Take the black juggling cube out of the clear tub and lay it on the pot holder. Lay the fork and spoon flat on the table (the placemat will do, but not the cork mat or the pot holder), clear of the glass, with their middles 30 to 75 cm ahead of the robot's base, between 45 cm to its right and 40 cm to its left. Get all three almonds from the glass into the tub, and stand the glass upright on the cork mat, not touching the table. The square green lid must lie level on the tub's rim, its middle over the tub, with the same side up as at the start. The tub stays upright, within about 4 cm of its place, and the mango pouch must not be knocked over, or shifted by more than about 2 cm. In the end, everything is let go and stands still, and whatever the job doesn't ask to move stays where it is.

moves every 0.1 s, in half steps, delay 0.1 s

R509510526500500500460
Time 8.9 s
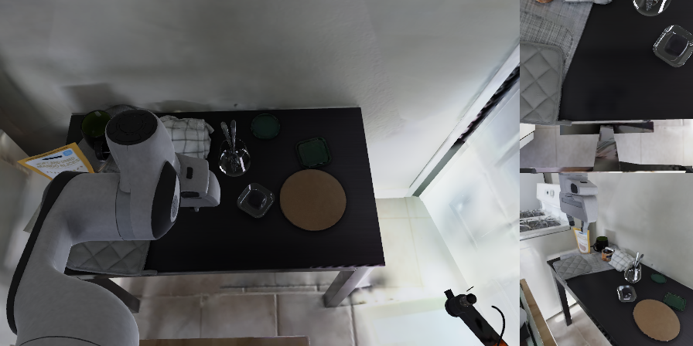C564 R450698327499600498600501500079e451610214

R518522553500500500460
R526532578500500500464
R534544594496498498485
R539550603493498498506
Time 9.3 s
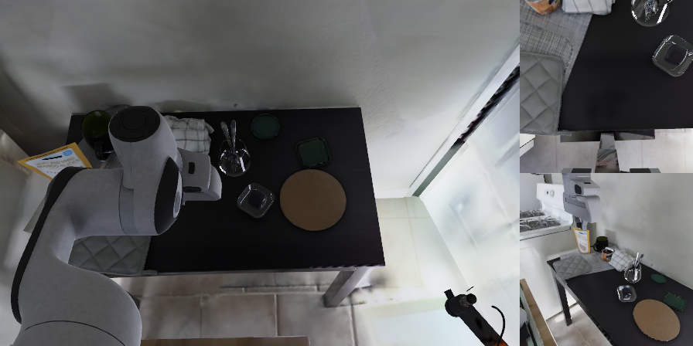C564 R451699332498600501600502499022e451608219

R544554606492498496500
R544554606493496495500
R544552606495496497500
R543550605496496495500
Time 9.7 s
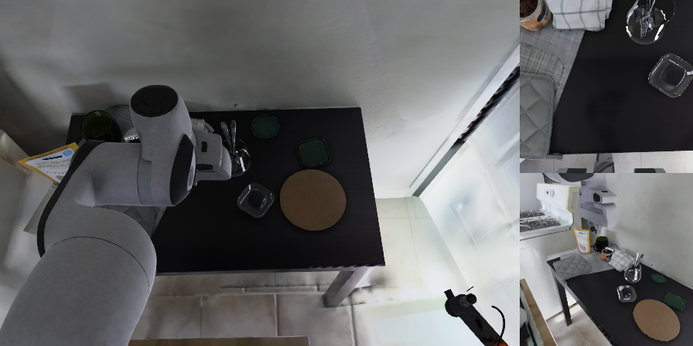C564 R455705345499600500600501499024e451604236

R543548602496496495500
R543546602496496495500
R542546600496496495500
R543548602496496495500
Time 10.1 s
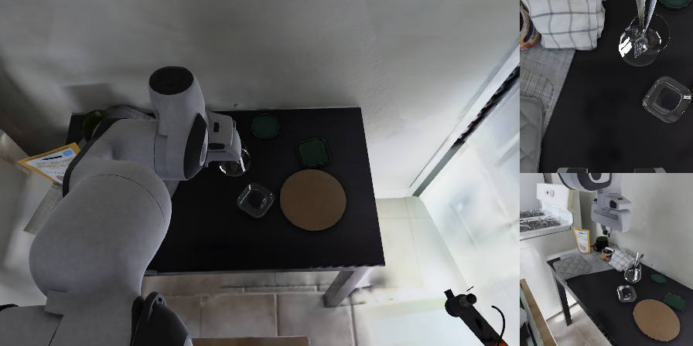C564 R459710359499600500600501499024e452604253

R543548602499496496500
R542550603499496496500
R542550603499494496500
R542550603497494497500
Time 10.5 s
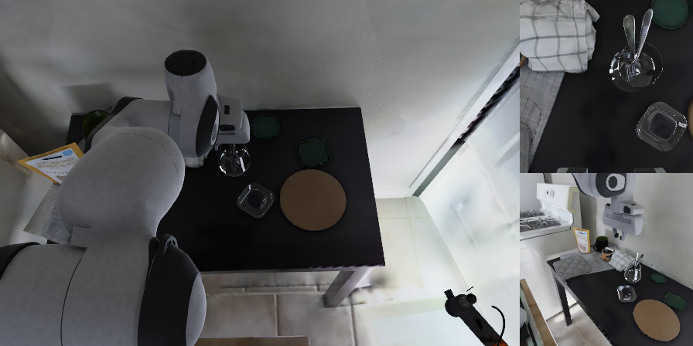C564 R464715372500600500600500499024e453606268

R542550603497496497500
R542550603
R541552602
R538550596497496497500
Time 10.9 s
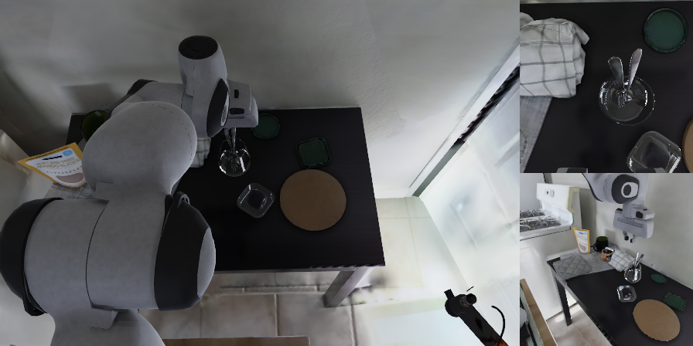C564 R468721385501600500600499500024e455611282

R530540574
R527534563
R524528553
R523524549
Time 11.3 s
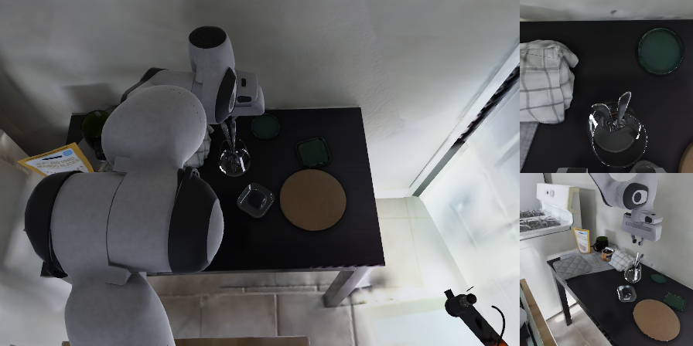C564 R472726396502600501600498500024e456617292

R522522542
R520522536
R517520530
R513518525
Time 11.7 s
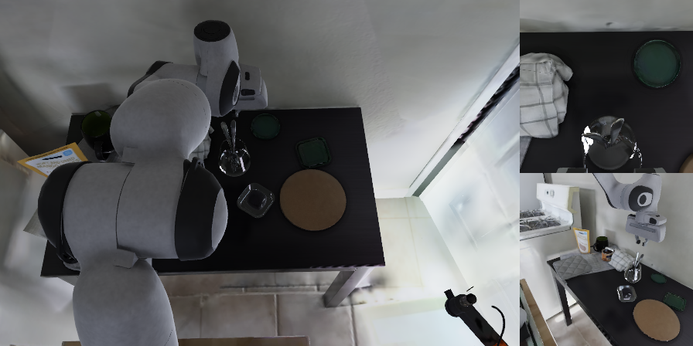C564 R474727401502600501600498500024e457621296

R514518523
R514516523
R515516521
R513516515
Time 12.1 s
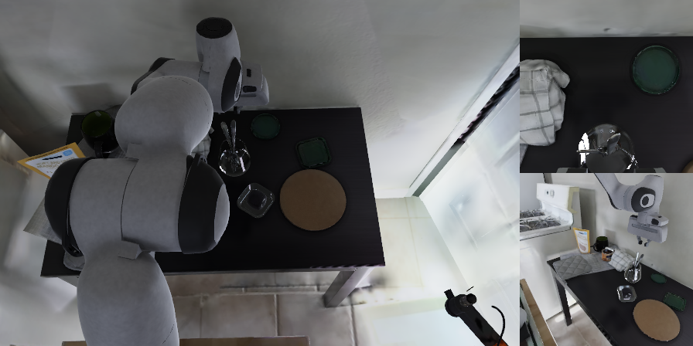C564 R475729404502600501600498501024e457623299

R509514511
R508512506
R507510505
R507510502
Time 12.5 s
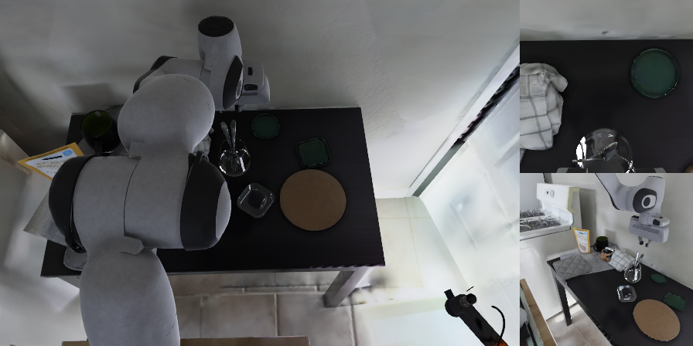C564 R475729406503600501600497501024e457624300

R507510502
R505508503
R505508503
R501504502
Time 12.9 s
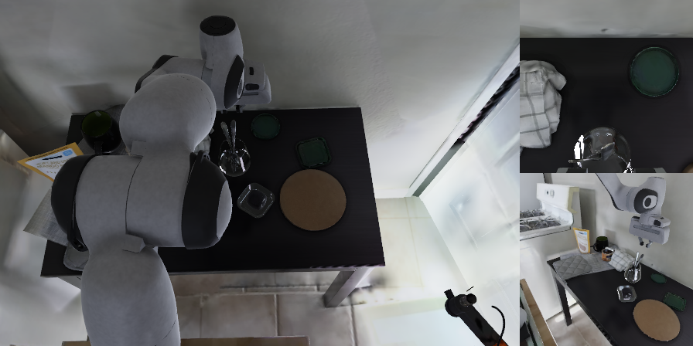C564 R476730406502600499600498502024e458625301

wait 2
R496496498
R496496498
R496496498
R496498498
hold
